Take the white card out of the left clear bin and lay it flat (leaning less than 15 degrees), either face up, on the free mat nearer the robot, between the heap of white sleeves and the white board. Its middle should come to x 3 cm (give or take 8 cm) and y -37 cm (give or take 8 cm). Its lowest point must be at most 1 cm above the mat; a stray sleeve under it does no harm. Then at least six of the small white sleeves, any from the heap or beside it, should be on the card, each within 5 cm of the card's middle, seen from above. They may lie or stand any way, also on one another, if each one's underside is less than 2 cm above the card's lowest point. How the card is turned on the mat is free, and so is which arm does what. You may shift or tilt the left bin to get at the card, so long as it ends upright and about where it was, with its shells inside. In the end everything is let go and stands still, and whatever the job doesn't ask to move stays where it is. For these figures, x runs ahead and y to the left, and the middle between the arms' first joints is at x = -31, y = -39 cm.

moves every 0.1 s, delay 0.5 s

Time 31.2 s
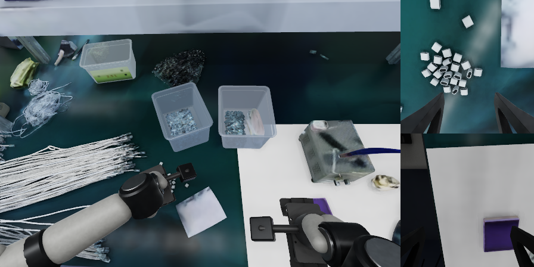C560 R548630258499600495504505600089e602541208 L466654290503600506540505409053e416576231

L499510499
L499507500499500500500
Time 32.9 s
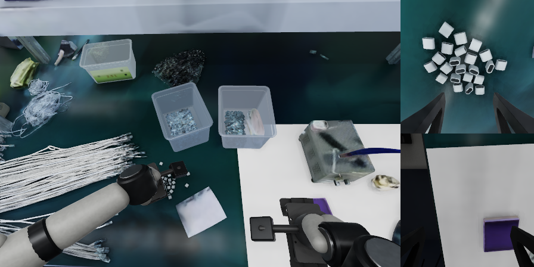C560 R548630258499600495504505600089e602541208 L460661292500600500542500409049e418575233

L499500503501500500495
L499500502501499500492
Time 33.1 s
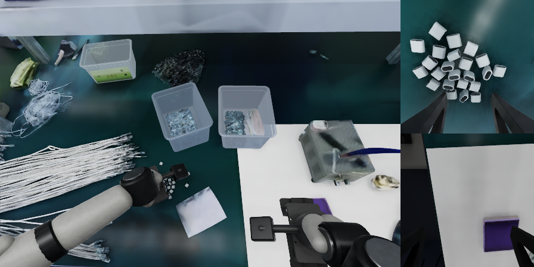C560 R548630258499600495504505600089e602541208 L460664291500600499543499410046e419577233

L499500502500499500492
L500500501500500500492
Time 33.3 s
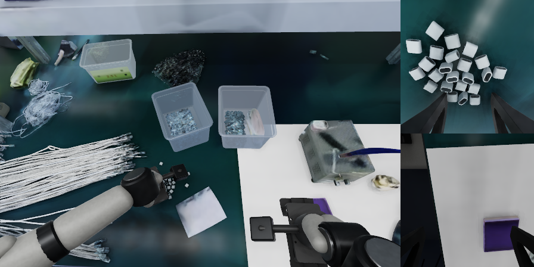C560 R548630258499600495504505600089e602541208 L460665291500600499544499410046e419578233

L500500500500500500492
L500500500500500500492
